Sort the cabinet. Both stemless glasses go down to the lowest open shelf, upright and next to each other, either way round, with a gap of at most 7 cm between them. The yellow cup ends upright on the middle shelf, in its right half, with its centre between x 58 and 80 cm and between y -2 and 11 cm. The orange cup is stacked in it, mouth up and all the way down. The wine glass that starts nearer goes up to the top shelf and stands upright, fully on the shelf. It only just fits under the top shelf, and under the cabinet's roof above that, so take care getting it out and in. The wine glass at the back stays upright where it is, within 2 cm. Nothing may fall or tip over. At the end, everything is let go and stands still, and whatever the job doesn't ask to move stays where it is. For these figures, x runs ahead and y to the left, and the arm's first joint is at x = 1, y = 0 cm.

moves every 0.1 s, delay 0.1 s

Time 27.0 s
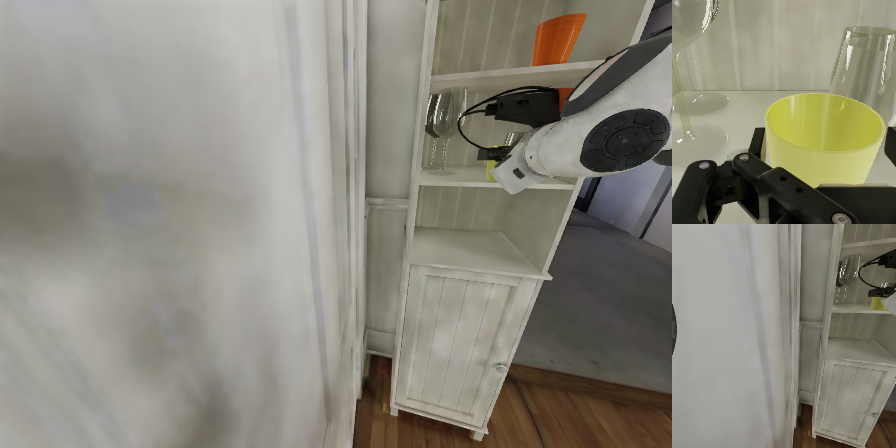C522 R611516402531514594595498469088e629434257

R496502502
R496502501
R496502501
R496502501
R496502501
R496502501501501502460
R496502501501501502460
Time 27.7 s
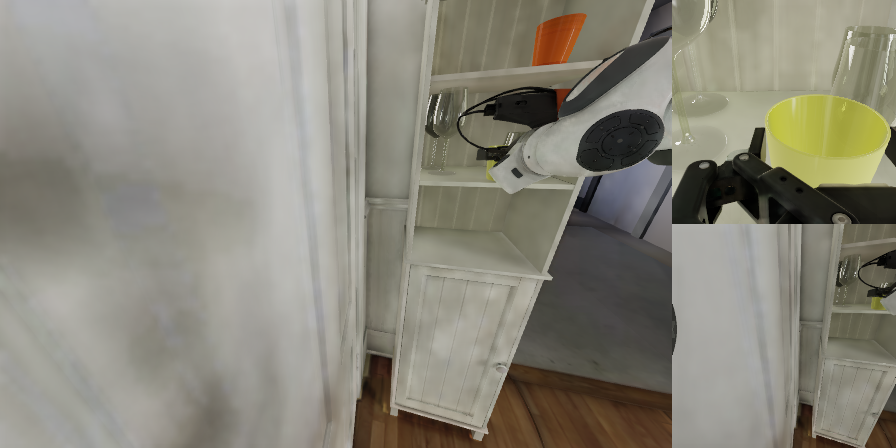C522 R611516403531514594595498469087e630434258

R496502501501501502460
R497502501501501502460
R498502501501501501460
R499502501501501501460
R499502500500501501460
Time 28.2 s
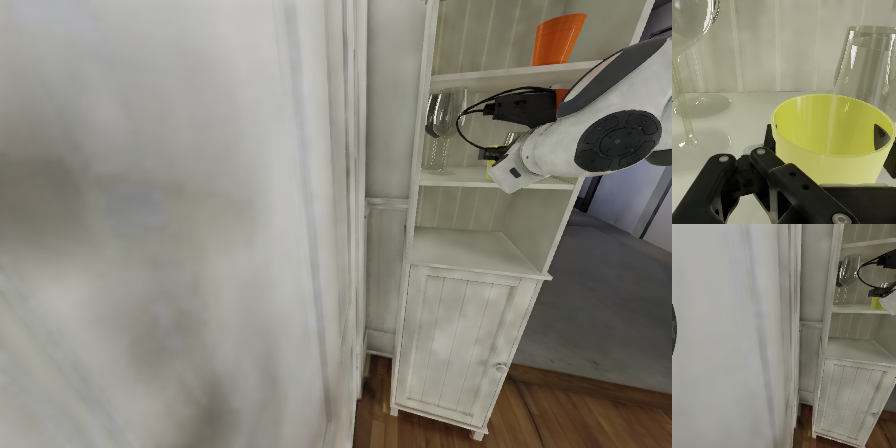C522 R611516403531514594595500469072e629435259

R499502500
R500502500
R500503499
R500503499
R501498498
R502494497498500500490
R502491497
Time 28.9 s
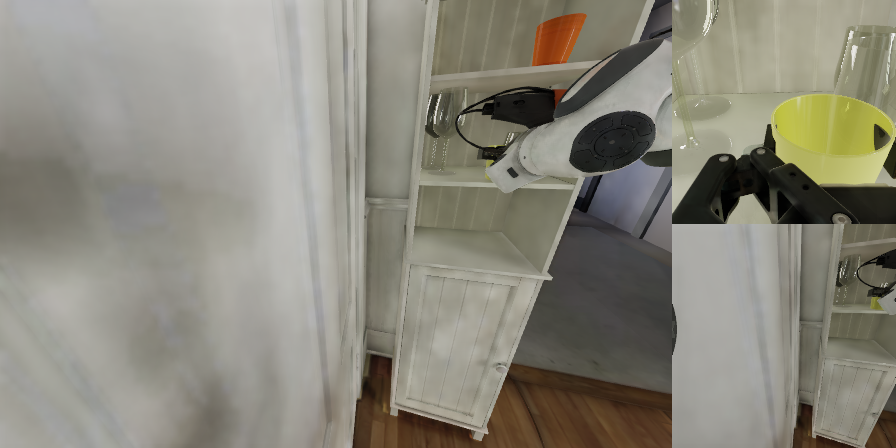C522 R610516403532514594595501467072e629435259

R501488497
R500488498
R500489499500499498490
R500489499
R501489499
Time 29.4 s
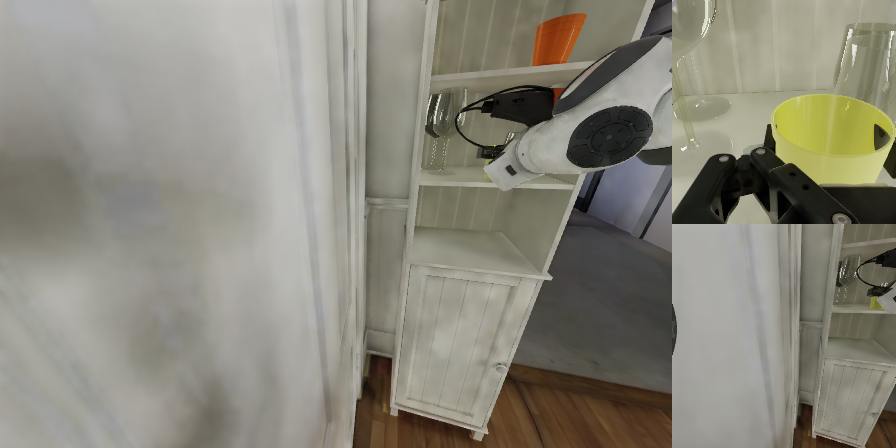C522 R610516403533515593594502467072e629435259

R501489499
R502489499
R502489499
R502489499
R502489498
R502491498
R502494498
R502498498
R502501498
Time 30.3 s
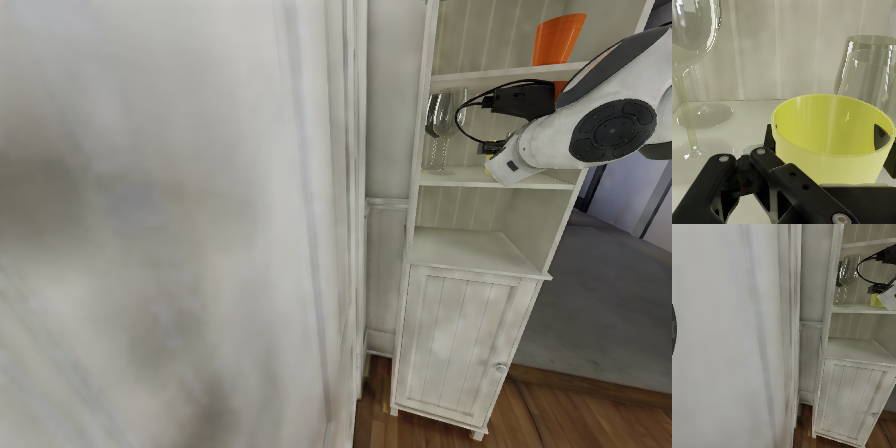C522 R610513403532513594595500467072e629434257

R502503498
R501503498
R501503498
R500502499
hold
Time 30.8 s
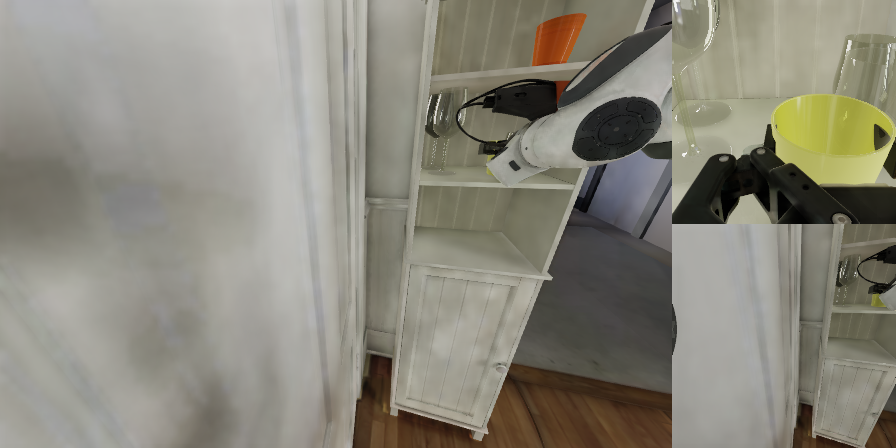C522 R610513403532514594595500468072e630434257

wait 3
R499497489
R498495477502501500490
R493495459502500500490
R488494445502500500490
R484494436503499500490
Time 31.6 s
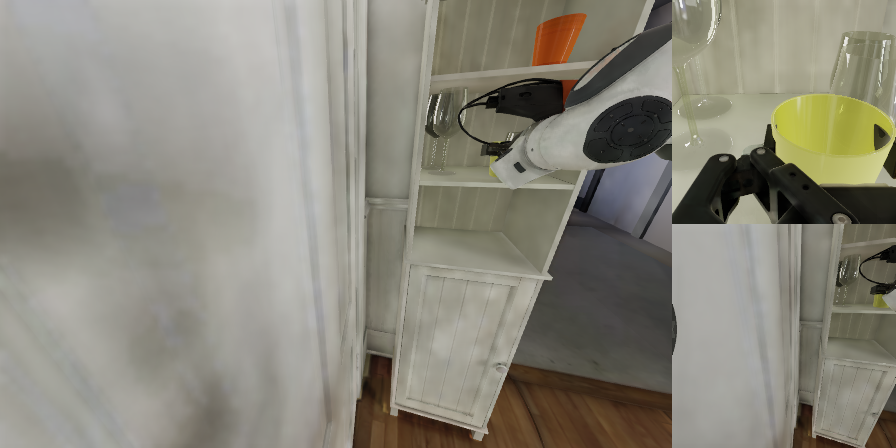C522 R609514398532514594595499468072e629434252

R483494432504499501490
R478509446504498500490
R473524462504496500490
R470545486502496500490
R468562506501496501490
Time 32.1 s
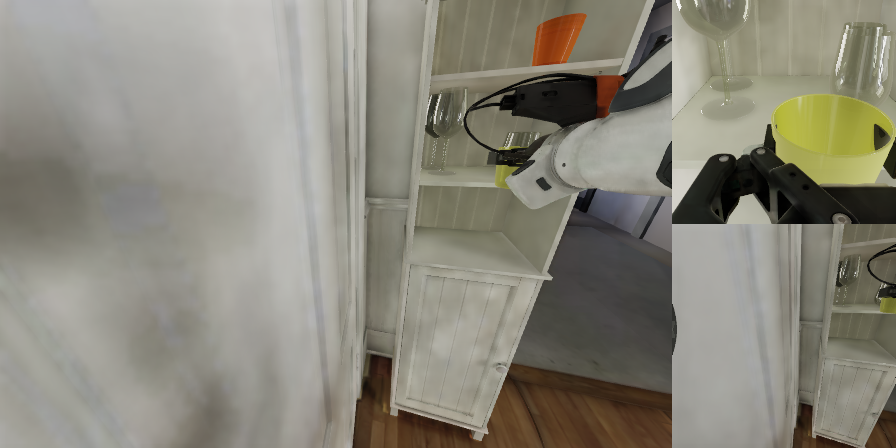C522 R599517378527513596596500473072e629434240

R461579517500495502490
R453593522500494503490
R449602525500493503490
R447606526500493503490
R450602525500494503490
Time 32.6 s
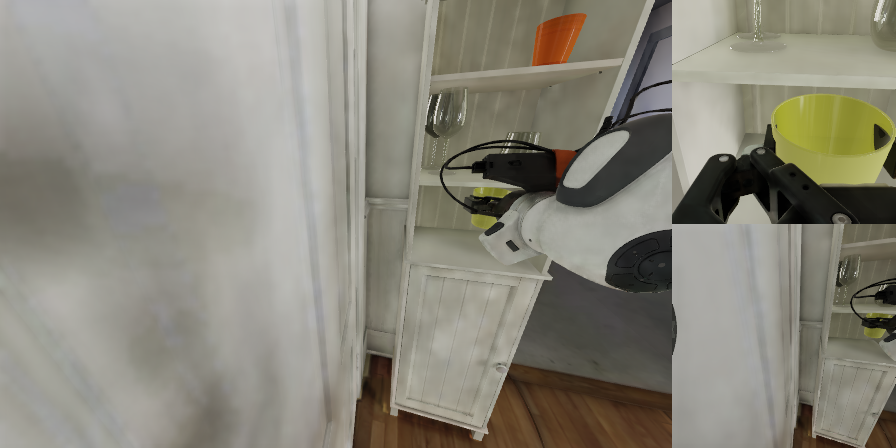C522 R588542379520511597598498480072e624437265

R454596523500495503490
R462583531498495502490
R469572538497495501490
R481549554498496501490
R489530565500497501490
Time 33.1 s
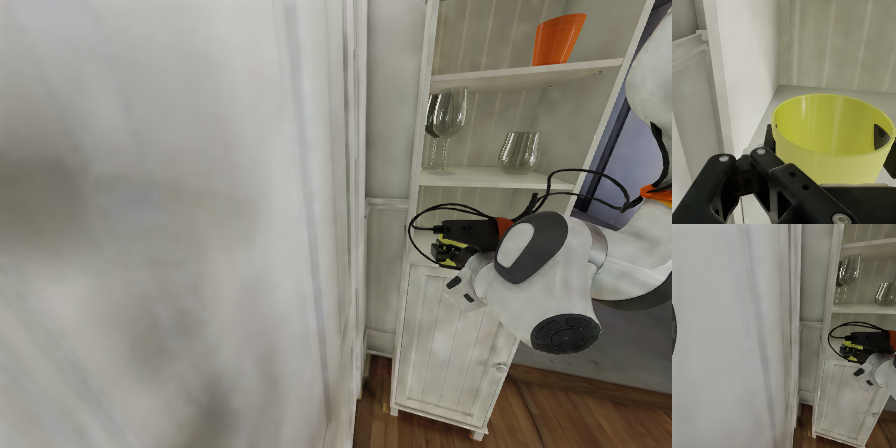C522 R576572387512515598599498488072e617454297

R493517568
R495511568
R495514553501498501490
R495519540
R495523522501499501490
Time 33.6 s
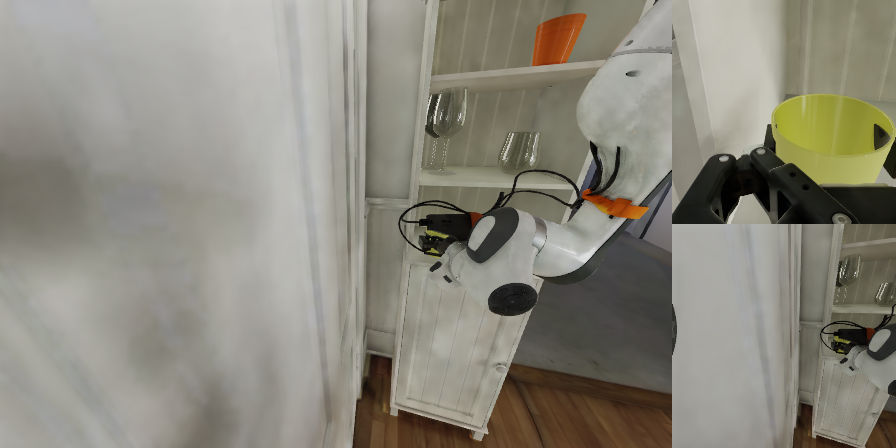C522 R577575408510513599599499490072e618462306

R495523511
R496517504
R498510501499500501490
R498506501
R498505502
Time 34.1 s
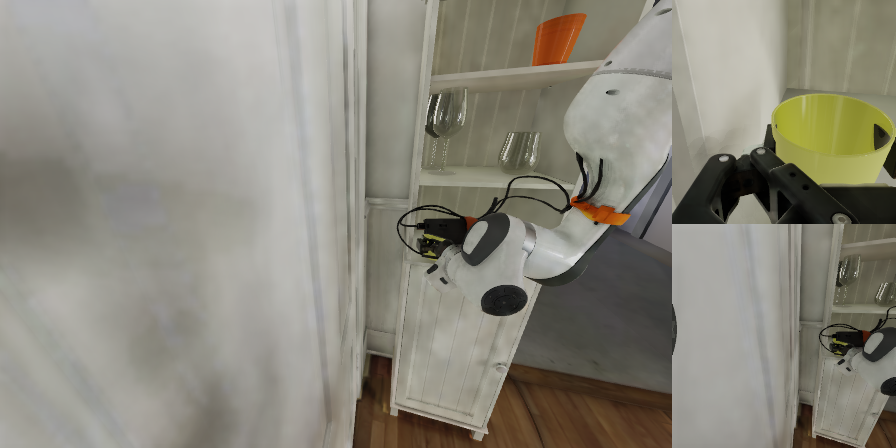C522 R577579411510514598599499490072e617466309

R498505502
R498505502
R498505502
R498505502
R498505502
R498505502
R499504501500500501514
R500504499
R500503499500500501516
R501502499500500500510
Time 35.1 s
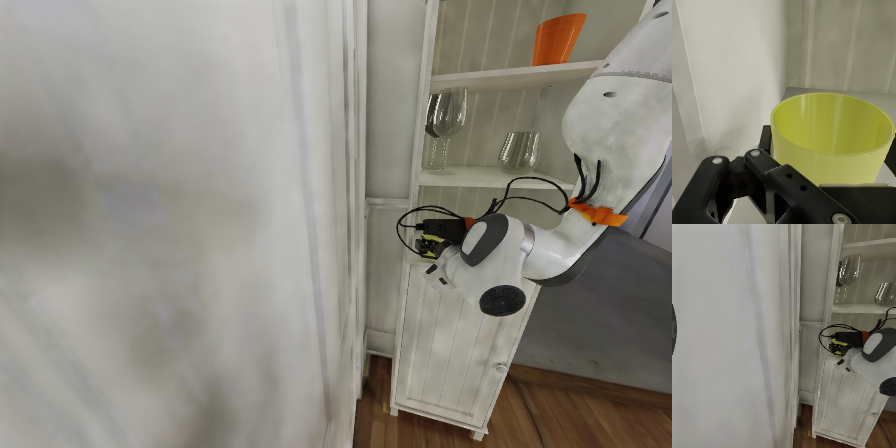C522 R577580411510514598599499490082e617466310

hold
hold
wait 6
R501495489502500501500
R502492479502501501500
R502491464
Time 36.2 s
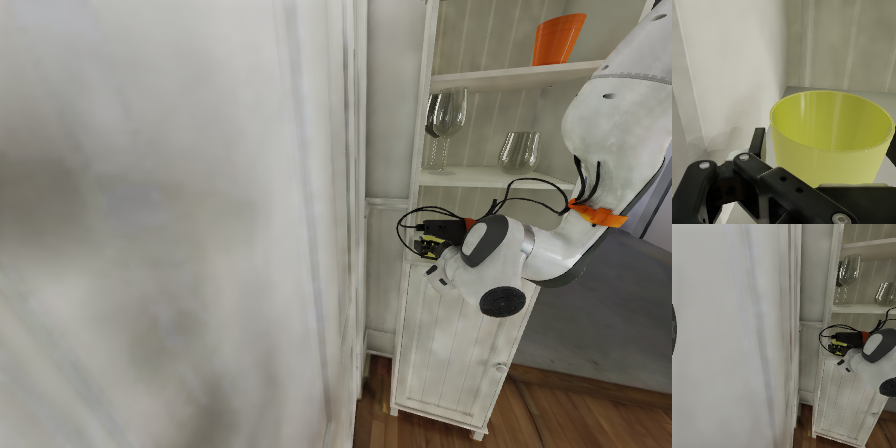C522 R577580410510514598599500489088e617467310

R502491452
R503489442
R504486436501503500500
R505478442499504499500
R507472450498504498500
